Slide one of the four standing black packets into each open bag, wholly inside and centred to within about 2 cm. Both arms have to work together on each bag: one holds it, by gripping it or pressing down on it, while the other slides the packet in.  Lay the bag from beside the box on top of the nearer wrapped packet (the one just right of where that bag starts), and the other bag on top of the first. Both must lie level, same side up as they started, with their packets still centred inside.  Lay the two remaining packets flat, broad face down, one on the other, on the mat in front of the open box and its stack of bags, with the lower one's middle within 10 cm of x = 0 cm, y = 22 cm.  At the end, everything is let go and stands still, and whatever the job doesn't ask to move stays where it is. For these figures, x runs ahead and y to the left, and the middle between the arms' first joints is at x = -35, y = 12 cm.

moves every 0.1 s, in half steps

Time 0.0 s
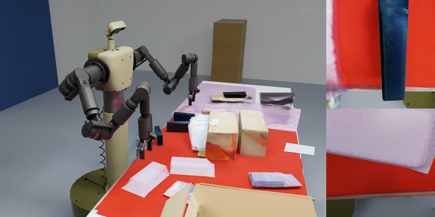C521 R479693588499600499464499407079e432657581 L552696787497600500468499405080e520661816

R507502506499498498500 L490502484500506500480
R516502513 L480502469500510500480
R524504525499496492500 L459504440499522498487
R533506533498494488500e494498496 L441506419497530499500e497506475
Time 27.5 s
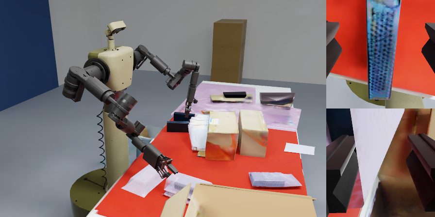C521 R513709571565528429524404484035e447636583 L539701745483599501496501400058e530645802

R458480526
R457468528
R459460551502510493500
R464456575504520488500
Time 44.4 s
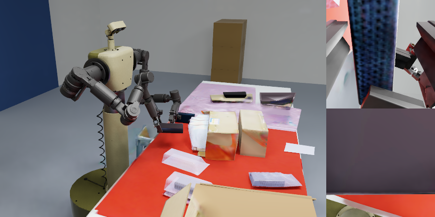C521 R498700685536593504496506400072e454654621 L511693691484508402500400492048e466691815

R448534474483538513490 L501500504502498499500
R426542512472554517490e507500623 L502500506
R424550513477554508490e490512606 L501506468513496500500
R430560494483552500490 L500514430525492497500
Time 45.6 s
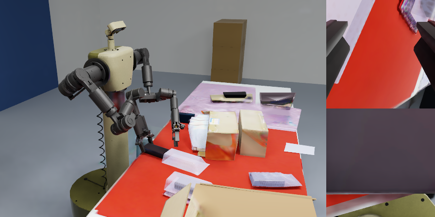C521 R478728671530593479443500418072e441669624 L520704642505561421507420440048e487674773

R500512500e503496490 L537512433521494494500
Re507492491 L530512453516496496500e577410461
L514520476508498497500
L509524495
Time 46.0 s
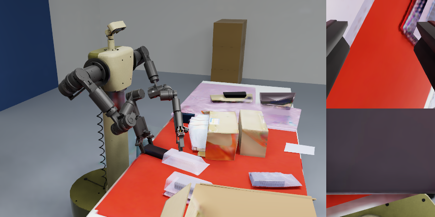C521 R478729671530593479442500418072e442669624 L525707633508567426506426433048e501659766

L502528506
L499522509
L500518511
L499514509
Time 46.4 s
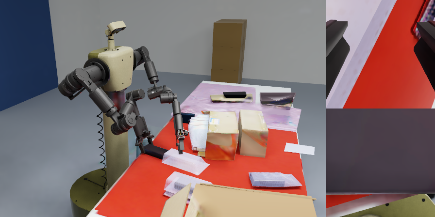C521 R478729671530593479442500418072e442669624 L525711634508567426507426433048e500661767

Re505492492 L499508504
Re505492492
hold
hold
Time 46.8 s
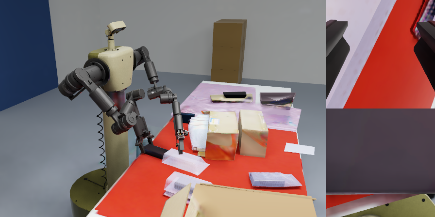C521 R478729671530593479442500418072e443668623 L525711634508567426506426433048e500662768

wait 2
R509498495502498499490
R518494491
R526494484
R531498480
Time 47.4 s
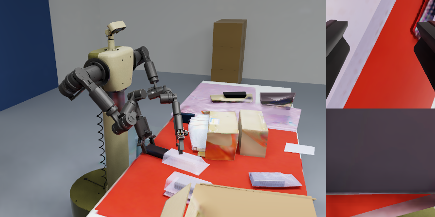C521 R481729670530593480443500418072e443667621 L525711634508567426506426433048e500662768

R546500468
R561500456
R571500449
R573500450
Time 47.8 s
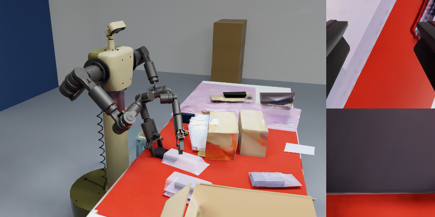C521 R495729660530593480444500417072e445663613 L525711634508567426506426433048e500662768

R563502456
R551502464
R534502477
R522502485
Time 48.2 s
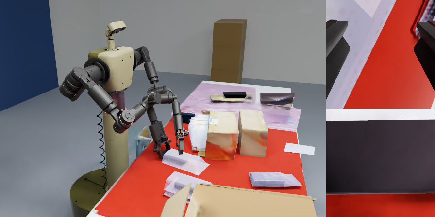C521 R505729653530593480443500418072e447660609 L525712634508567426506426433048e500662768

R511500494
hold
hold
hold
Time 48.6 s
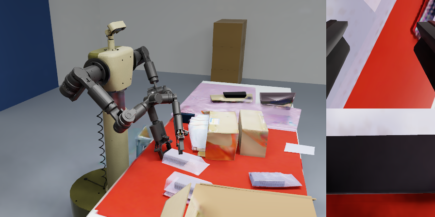C521 R506729652530593480443501418072e447659609 L525712634508567426506426433048e500662768

R500500500500500500514
R500500500500500500507
R500500500500500500506
R500500500500500500505
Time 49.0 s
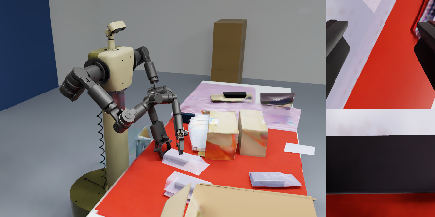C521 R506729652530593480443501418075e447659609 L525712634508567426506426433048e500662768

hold
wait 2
R495486504
R489470506
R486462509490488497500
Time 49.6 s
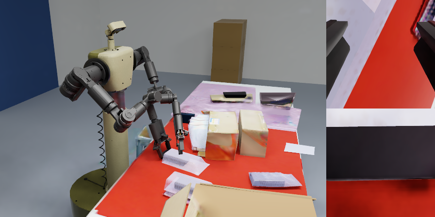C521 R504726653531593479445499417075e448658609 L525712634508567426506426433048e500662768

R485458512481476494500
R489470510467460491500
R494484507455448487500
R495486508452446486500
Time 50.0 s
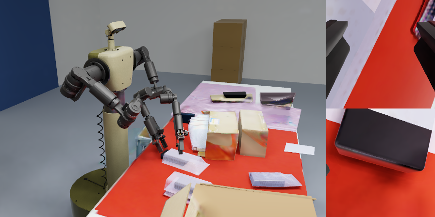C521 R502720655546582467473478406075e452654614 L525712634508567426506426433048e500662768

R495486510453446487500
R495486510455446487500
R493488509454446485500
R493488511452446486500e504500518
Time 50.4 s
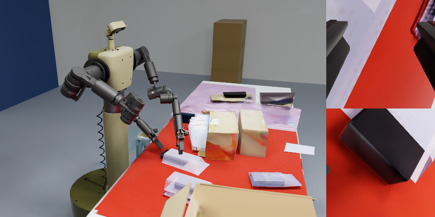C521 R501718657566566464503450413075e455652619 L525712634508567426506426433048e500662768

R495486510453446487500e503502514
R493488511455446487500
R493488511455448487500
R495488510460454489500
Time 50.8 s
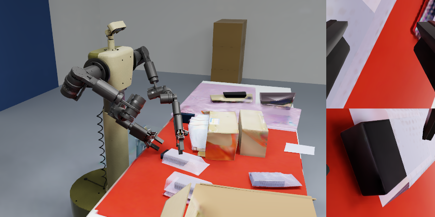C521 R499715659584548475528422444075e457651621 L525712634508567426506426433048e500662768

R495490508464458490500e498502488
R496492508473468491500e492508479
R496496506481476494500
R497498503486482497500
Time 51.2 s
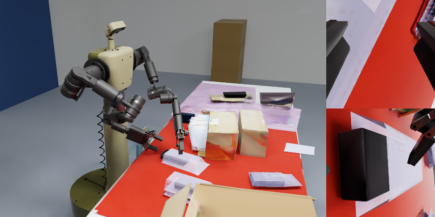C521 R498714660592538488534410471075e457650619 L525712634508567426506426433048e500662768

R498498501490490497500
R499498503495496498500e491510486
Re490510484
hold
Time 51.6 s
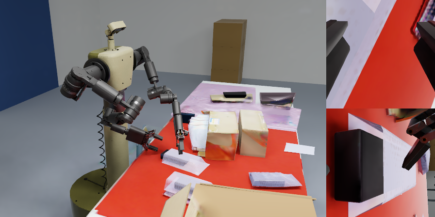C521 R498713660593536491533408477075e456651618 L525712634508567426506426433048e500662768

hold
hold
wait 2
R500500500500500500460
R500500500500500500460
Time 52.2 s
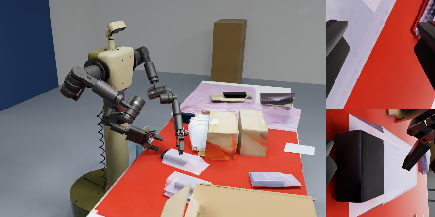C521 R498713660593536491533409477057e456651618 L525712634508567426506426433048e500662768

R500500500500500500460
R500500500500500500477
hold
hold
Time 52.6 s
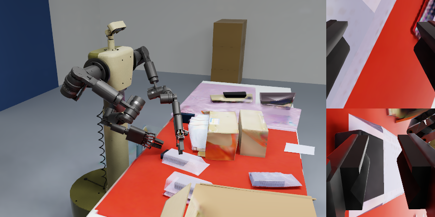C521 R498713660593536491533409476021e456651618 L525712634508567426506426433048e500662768

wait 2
R502508499495498493500
R503518497491498486500
R501526497488500485500
R502526499487500481500e457558505
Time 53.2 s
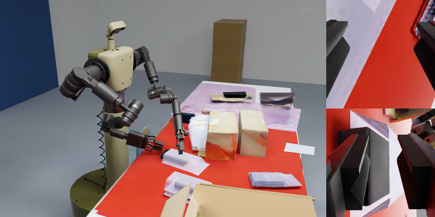C521 R499716660596528490526405482021e454656621 L525712634508567426506426433048e500662768

R516518490491500486500e465540479
R530514476497500492500
R546506468
R553502464
